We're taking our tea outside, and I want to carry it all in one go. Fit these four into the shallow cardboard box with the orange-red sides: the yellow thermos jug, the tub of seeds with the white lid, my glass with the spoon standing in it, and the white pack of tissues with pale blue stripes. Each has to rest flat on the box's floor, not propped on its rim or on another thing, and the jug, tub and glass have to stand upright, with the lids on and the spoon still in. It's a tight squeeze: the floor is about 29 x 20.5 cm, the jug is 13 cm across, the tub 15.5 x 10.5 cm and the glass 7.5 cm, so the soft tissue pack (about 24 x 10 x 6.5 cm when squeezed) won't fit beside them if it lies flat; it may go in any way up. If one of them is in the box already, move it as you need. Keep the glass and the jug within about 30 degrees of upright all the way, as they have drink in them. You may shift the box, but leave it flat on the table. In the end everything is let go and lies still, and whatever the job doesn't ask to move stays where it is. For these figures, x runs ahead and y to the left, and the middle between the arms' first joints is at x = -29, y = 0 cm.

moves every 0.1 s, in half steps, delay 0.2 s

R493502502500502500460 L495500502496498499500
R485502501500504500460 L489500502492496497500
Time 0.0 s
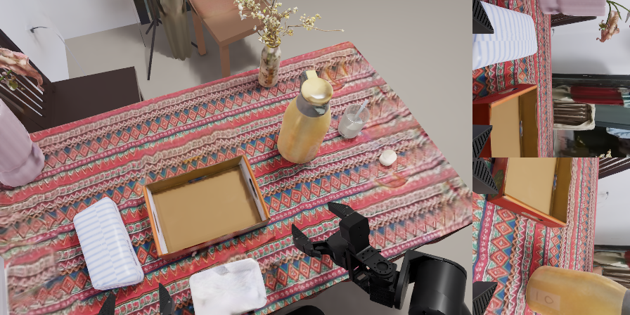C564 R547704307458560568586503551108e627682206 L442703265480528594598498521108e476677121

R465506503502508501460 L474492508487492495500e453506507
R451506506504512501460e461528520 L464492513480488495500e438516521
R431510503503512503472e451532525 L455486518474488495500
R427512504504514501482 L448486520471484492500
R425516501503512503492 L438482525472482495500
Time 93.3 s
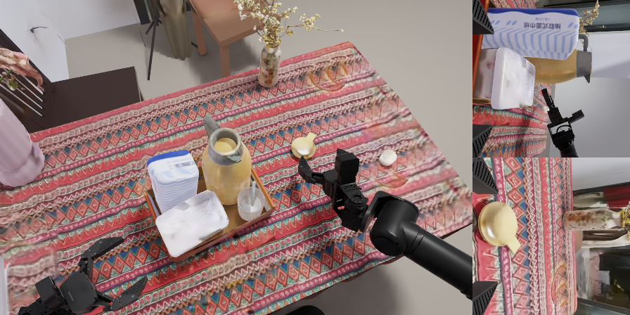C564 R562719359485547587598499518107e634670246 L446698280576518562564499423108e404649172

R460502488499530504500
R468502493501518503500
R490502499502508501500
R494504498
hold
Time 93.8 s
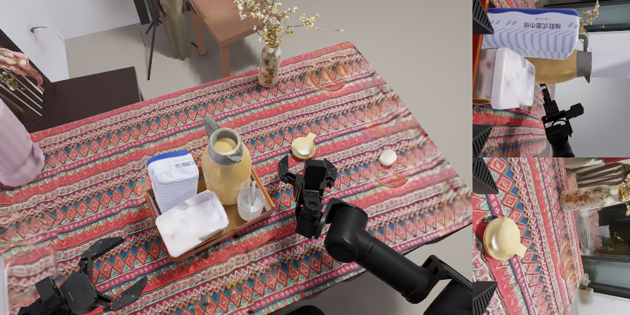C564 R553720356509547588599501490107e614685247 L446698280576518562564499423108e404649172

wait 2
R505506510
R507510517
R510518533500502500492
R510524544500502500492
R510524544500502500493
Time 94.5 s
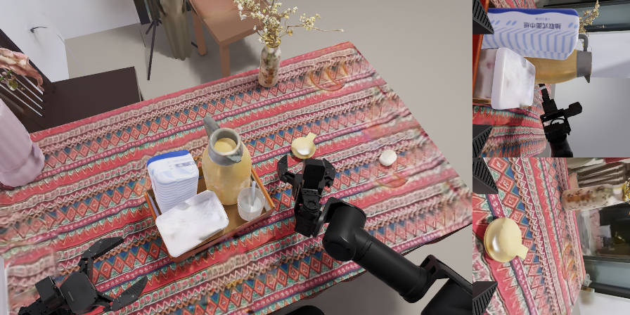C564 R554722359509547588599501490107e613685248 L446698280576518562564499423108e404649172

R508520539
R504516531
R501512528
R500510525
R500510525
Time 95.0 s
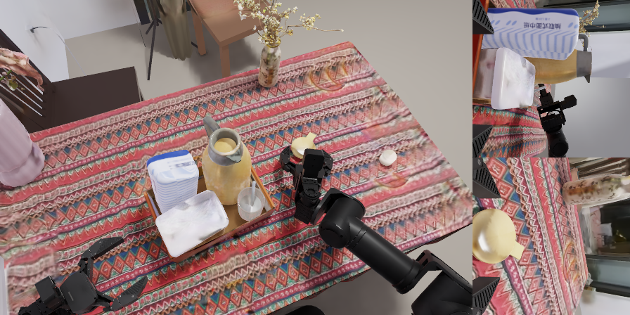C564 R556728368510547588599501489099e609685251 L446698280576518562564499423108e404649172

R498506516
R497504509
R497504509
R496502505500498500465
R497500503500498500465
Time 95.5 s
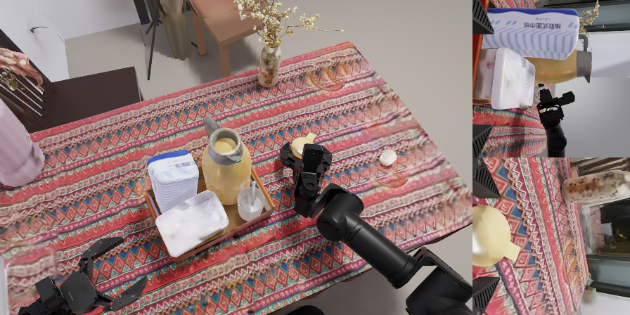C564 R557730372510547588599501489099e607685253 L446698280576518562564499423108e404649172

R497498501500500500470
R498500499500500500486
R498500499500500500488
R496500499500500500488
R498500499500500500488
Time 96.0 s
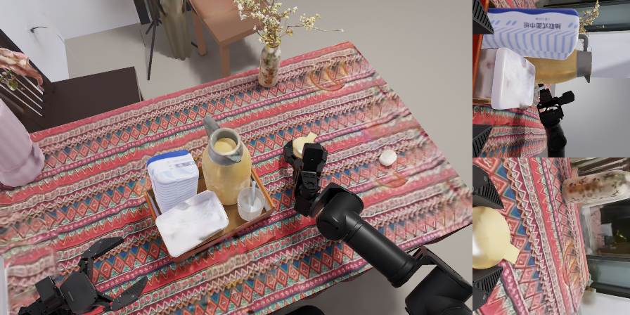C564 R557730372509547588599500489077e607685253 L446698280576518562564499423108e404649172

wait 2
R498496499
R498492499
R499484502
R501478503
R505478504
R505484504
R505490504
R503494503
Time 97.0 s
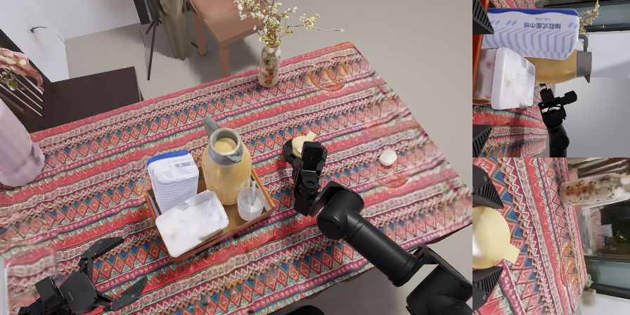C564 R556727372509547588599501489077e607684254 L446698280576518562564499423108e404649172

R503494503
R504496501
R504496501
R504496501
R504498501
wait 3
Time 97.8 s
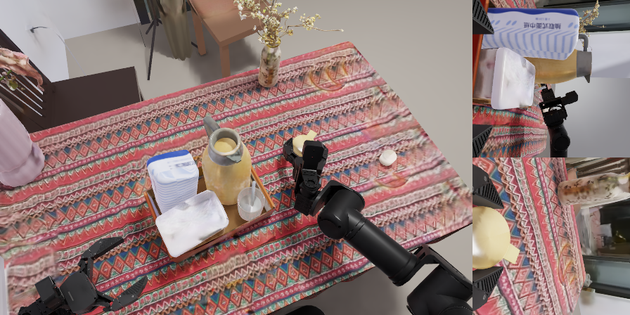C564 R556726372509547588599501489077e608684254 L446698280576518562564499423108e404649172

R500494500
R501488498500496500490
R499472496500492500490
R500460494501492498490
R497444490503488499490
R495436485500484500490
R490428480500478500490
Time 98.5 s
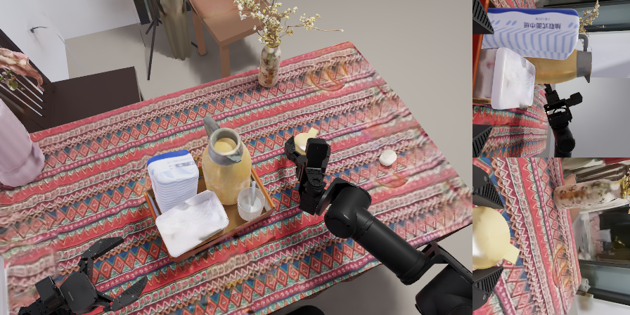C564 R556719371504547588600500496077e614681254 L446698280576518562564499423108e404649172

R485422478502474501490
R479420469503470499490
R474418465503466499490
R471416462503464499490
R473416463501464498490e550448503
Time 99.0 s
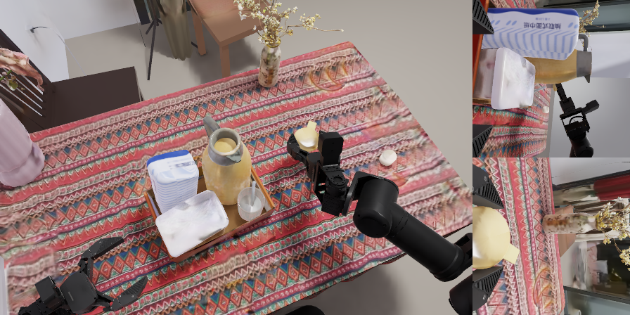C564 R551702365484547587599501517077e626672255 L446698280576518562564499423108e404649172

R471416462501464498490e544446503
R473412463502466501490
R468418463503466499490
R464422462503466499490
R454426461503468499490
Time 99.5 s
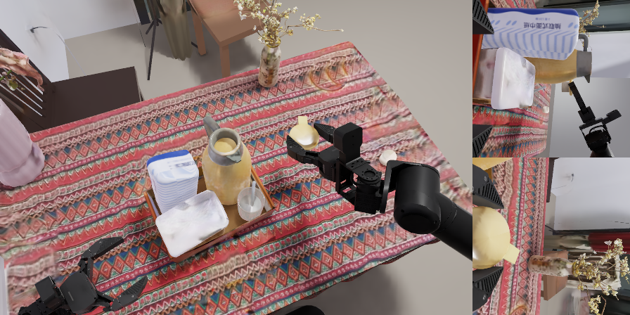C564 R542680353455547575586501551077e639657257 L446698280576518562564499423108e404649172

R449428463503468499490
R442432461502468501490
R441434462502470501490
R438438459502470501490
R439438464502472501490
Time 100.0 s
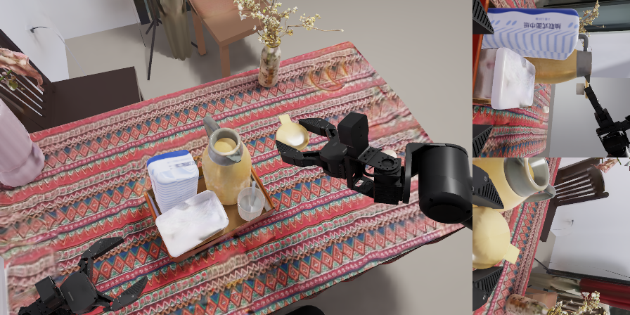C564 R528664342435548559567501574077e640647263 L446698280576518562564499423108e404649172

R441450469502476501490
R449462476501482503490
R464476483501488503490
R469488485501492503490
R470496488500492500490
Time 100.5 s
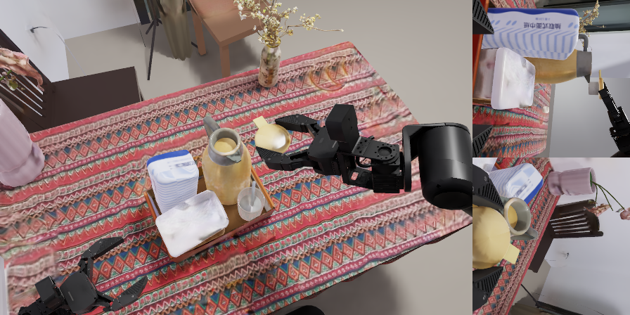C564 R515653334425547546552500585077e634646270 L446698280576518562564499423108e404649172

R472498488500494500490
R480494495
R483500494500498500490
R484502492
R483500494500496500490
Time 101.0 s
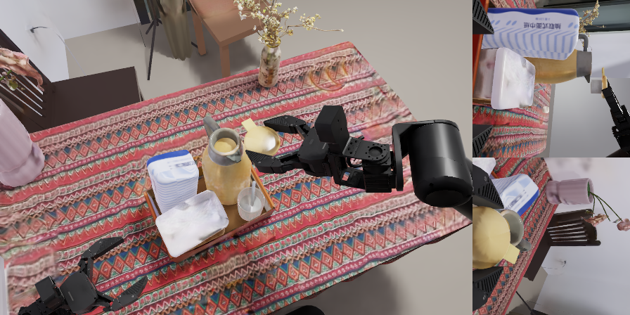C564 R510653332423547543549500587077e630647273 L446698280576518562564499423108e404649172

R483500494
R491500497
R491500497
R489500496500498500490e485512505
R491500497
